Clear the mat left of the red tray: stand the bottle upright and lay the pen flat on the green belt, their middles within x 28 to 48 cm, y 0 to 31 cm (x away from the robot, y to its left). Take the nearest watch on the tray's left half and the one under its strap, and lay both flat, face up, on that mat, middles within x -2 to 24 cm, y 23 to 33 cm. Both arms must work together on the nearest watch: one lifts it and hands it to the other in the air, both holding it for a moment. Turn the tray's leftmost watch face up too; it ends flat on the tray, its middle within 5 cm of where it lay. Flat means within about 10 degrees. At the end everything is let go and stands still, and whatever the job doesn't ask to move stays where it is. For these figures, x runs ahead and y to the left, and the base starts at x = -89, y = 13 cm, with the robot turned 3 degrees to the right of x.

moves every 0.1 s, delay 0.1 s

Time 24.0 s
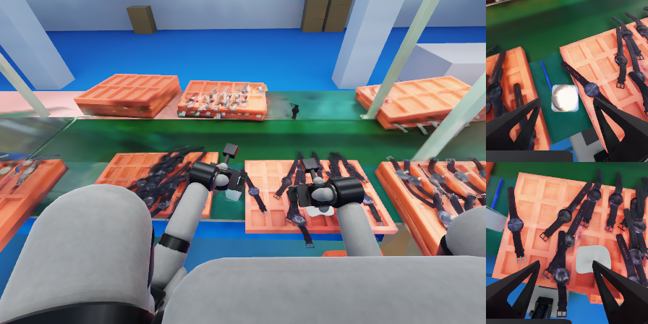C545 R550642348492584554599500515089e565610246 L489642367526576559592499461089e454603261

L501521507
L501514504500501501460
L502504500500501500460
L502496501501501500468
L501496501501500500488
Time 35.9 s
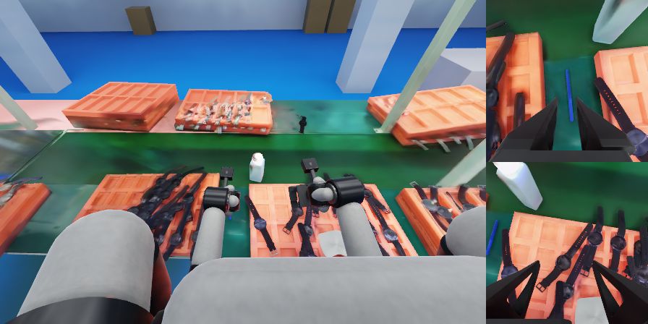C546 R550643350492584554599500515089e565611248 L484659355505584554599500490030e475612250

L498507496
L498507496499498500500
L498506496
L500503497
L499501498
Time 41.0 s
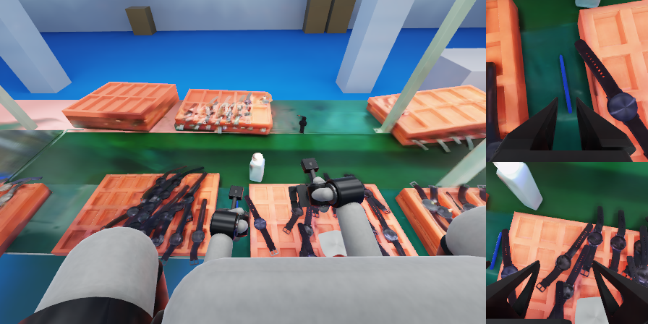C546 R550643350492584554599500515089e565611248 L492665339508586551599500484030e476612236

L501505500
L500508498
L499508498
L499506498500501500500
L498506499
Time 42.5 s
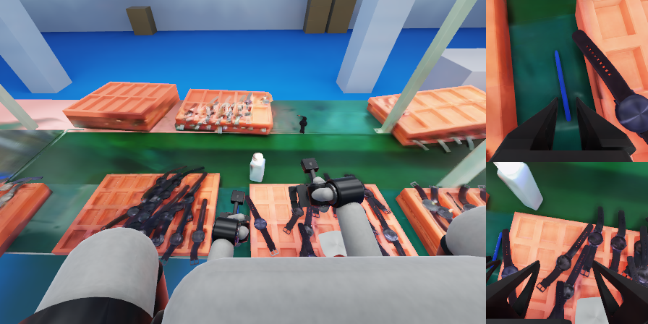C546 R550643350492584554599500515089e565611248 L493671339510584553598500482030e475612236

hold
L499502500500500500470
L499503500500500500470
L501503499499500500484
L500502498499500500493
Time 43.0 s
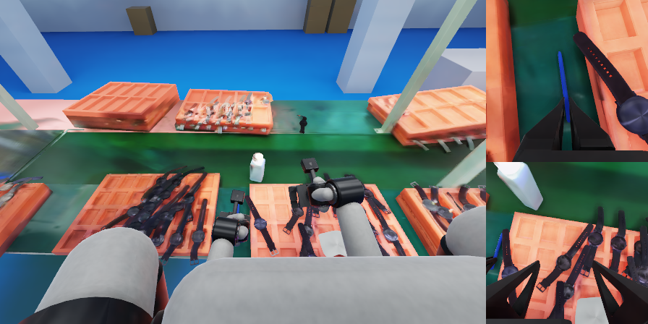C546 R550643350492584554599500515089e565611248 L493671340509584553598500482007e475612236

L500503498499500500493
L500502498499500500493
L500503498
L500502498
L499502498
L499502498
L499502498
L500502498
L500488503
L499473507
L500475508
L499480522
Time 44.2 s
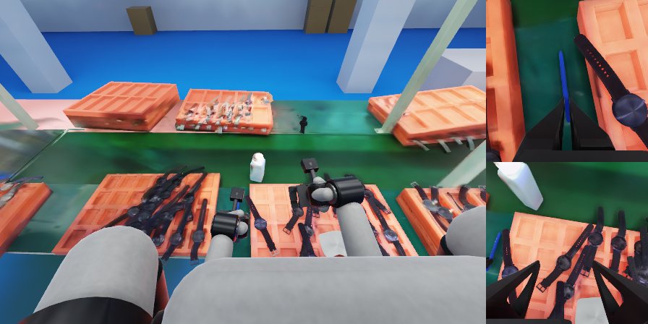C546 R550643350492584554599500515089e565611248 L492666340509585552598500482007e475612238

L496487529
L496486533
L494486537
L496492536500501500494
L495494538
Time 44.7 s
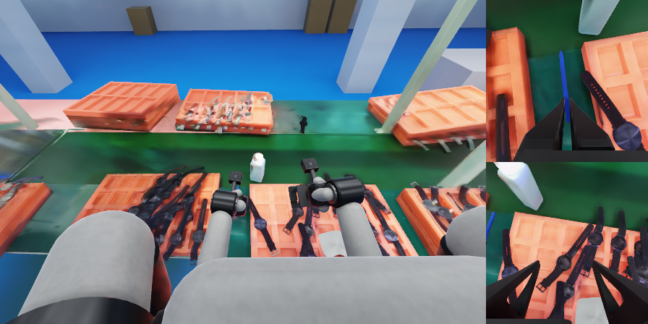C546 R550643350492584554599500515089e565611248 L491662354509585552598501481007e475611251

L497492526
L497492527
L497495532
L494492540
L498488529
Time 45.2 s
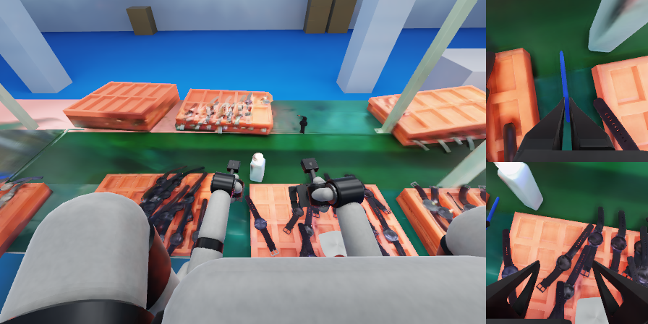C546 R550643350492584554599500515089e565611248 L488662368509586550598501481007e474608265

L498490528501501499494
L497496532
L494494539
R494501505498499500500 L498496538
R489504511497497499500 L500506532
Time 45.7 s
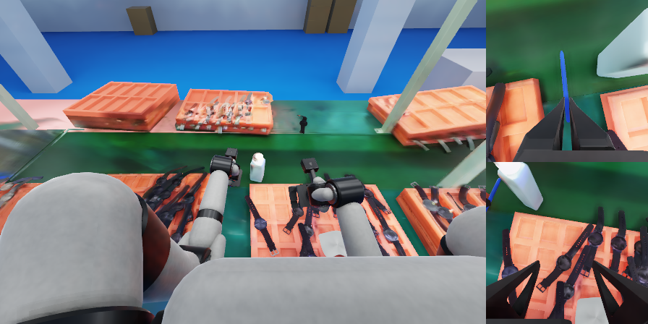C546 R549644350491584553599500516089e565611250 L486661386511586550598500480007e475601281

R486504514497496499500 L499513517
R489503515497497498500 L500514506
R488504514496497498500 L500510504
R487504515496497498500 L499508503
R488503514497496498494 L499502504
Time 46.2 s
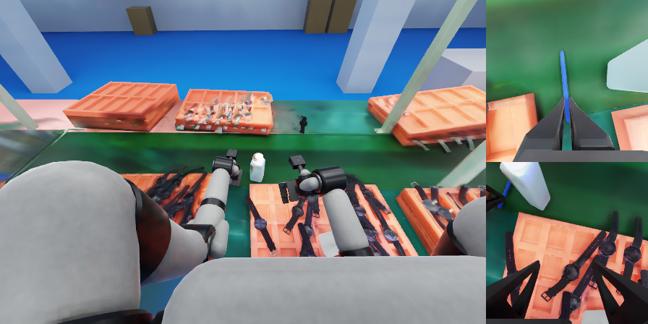C546 R543647356490587548598500521089e564609259 L486670389511586550598499480007e477596288

R488504513496496498494 L500500504
R487505512496496498488 L499499503501500501520
R485504512496495499491 L499497502500500501520
R486504511495495499484 L498497501500500501515
R487505510495495499489 L498496502
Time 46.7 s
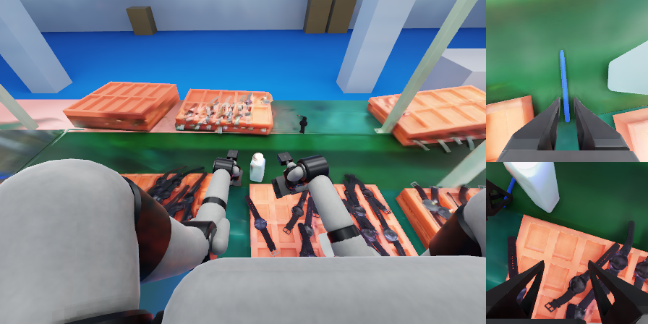C546 R536651362489591540596499529071e563606269 L487671390511586550598499480024e477595288

R487504508496495499482 L498481500
R488504507496496499488 L499467497500499499500
R492502505497497499494 L500470500
R491501506498497499489 L499477493499500495508
R492502505497497499489 L501481485497501493508
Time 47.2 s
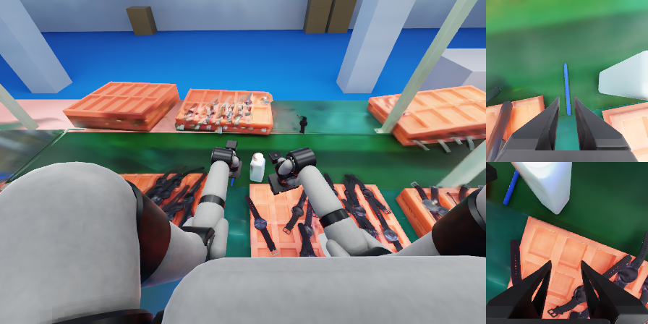C546 R531654365488594533594499535047e561602277 L486659390512585551598498481026e476597286

R492502505497497500494 L501478489499500493505
R495499505 L502487494499500496500
R497498502 L502490494499501496508
R497499500 L501490492498501495508
L501487494499500495505
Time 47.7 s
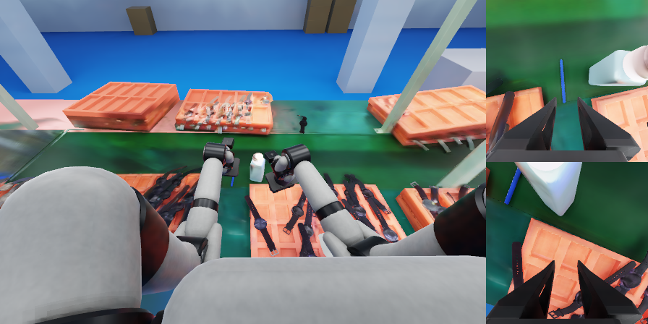C546 R529655367488595529593500537038e561600281 L486652386519585549597489480037e473600283

L502489495499500495500
L501493495499500496500
L499494495499500497500
L501493495499500497500
L500492496500500497500
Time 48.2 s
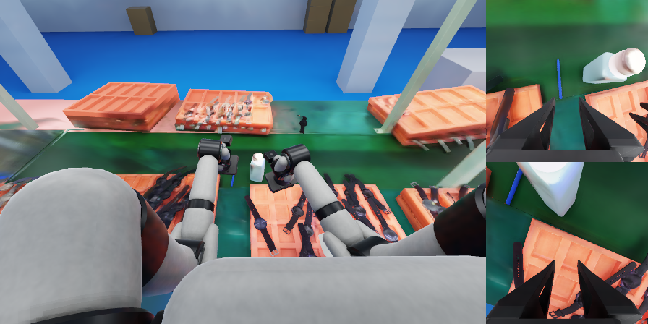C546 R528655367488595530593500538038e561600281 L487647384525584548597483480039e472600281

L501494497500500497500
L500497497
Re504497503 L501499498
Re504497503 L501499499
R502498501
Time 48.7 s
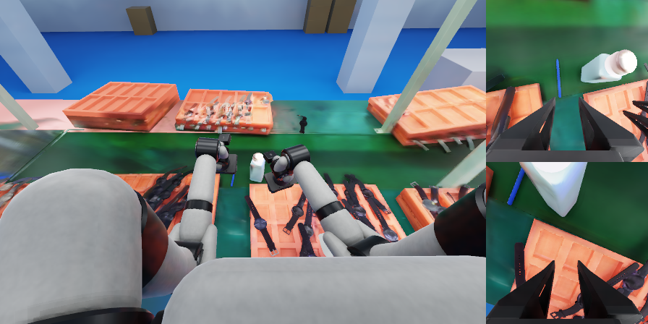C546 R527655367487595529593501538038e561600281 L487645383526584548596481480039e471601281

R503498501
R502499500
hold
hold
hold
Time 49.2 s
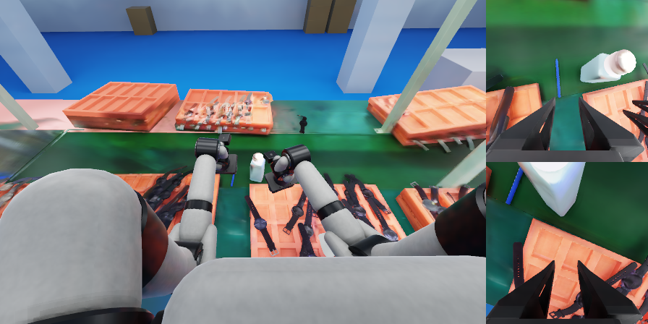C546 R528655367488595530593500538038e561600282 L487646383527584548596481480039e471601281

hold
hold
hold
B496502500
B491503500
B487504500
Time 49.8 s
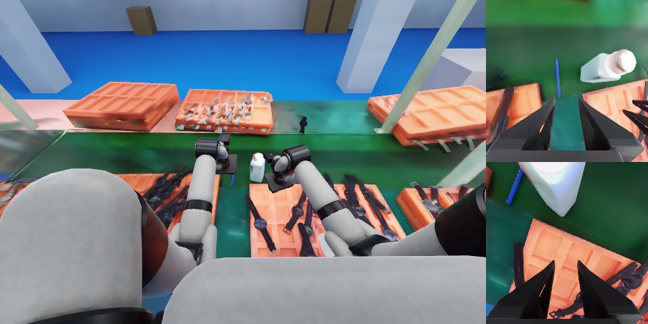C546 R528655367488595530593500538038e561600281 L487646383527584548596480480039e471601280

B483505500
B482506500
B481506500
B481506500
B481506500
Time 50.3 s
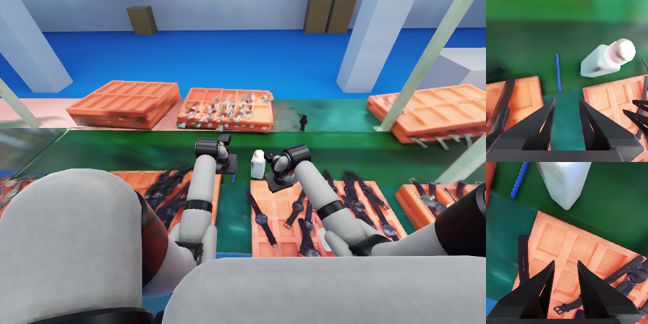C546 R530654364488595530593500537038e563599278 L489645380527584548596480480039e472600278

B481506500
B481506500
B482506500
B482506500
B482506500
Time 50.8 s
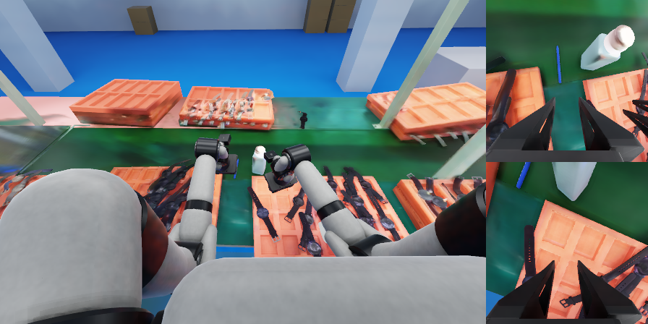C546 R528652361488595530593500537038e561597276 L487643377527584548596480480039e471598275

B481506500
B481506500
B481506500
B481506500
B481506500
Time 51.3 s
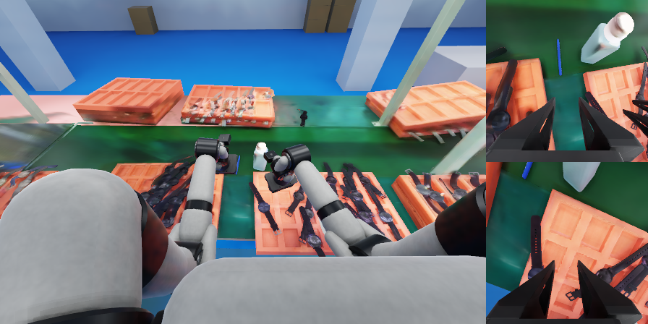C546 R527653363488595530593500537038e560597278 L486643380527584548596480479039e469598278

B481506500
B481506500
B482506500
B482506500
B482506500
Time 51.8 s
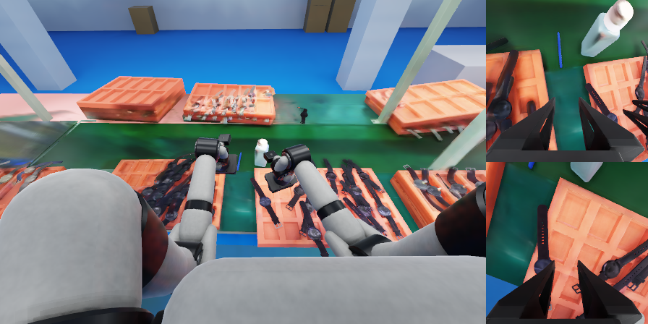C546 R529658368488595530593500538038e562602283 L487648384527584548596480480039e472603282

B481506500
B481506500
B481506500
B481506500
B482505500
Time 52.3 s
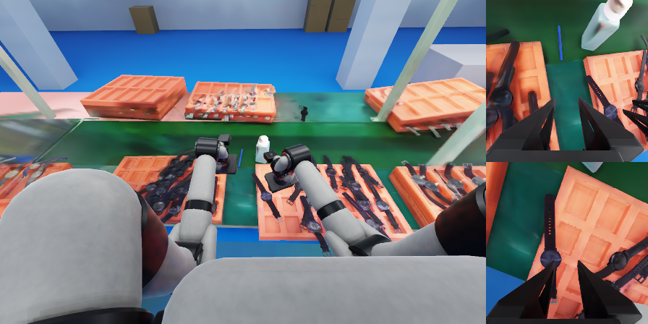C546 R529657365487595530592500538038e563602280 L488648381527584548596480480039e472603279

B482505500
B482506500
B481506500
B481506500
B481506500
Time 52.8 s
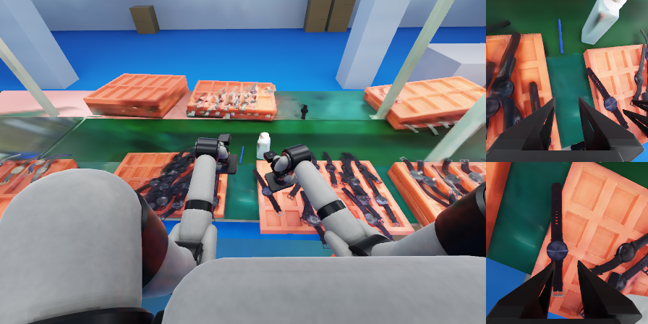C546 R523653364488595530593500537038e556597279 L482643381527584548596480480039e465599278

B481506500
B481506500
B481506500
B481506500
B486505500
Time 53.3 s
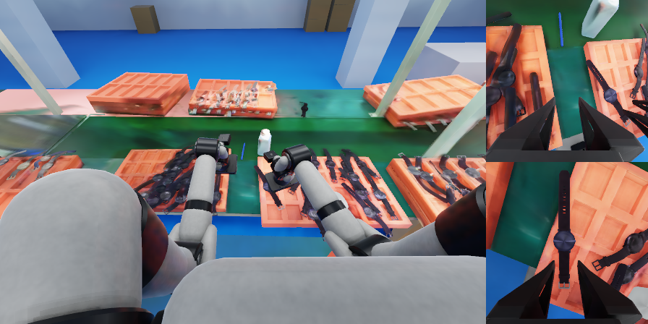C546 R527653365488595530593500538038e560597280 L485643381527584548596480480039e470599279

B491503500
hold
hold
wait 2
R500502500499500499500
R501505501
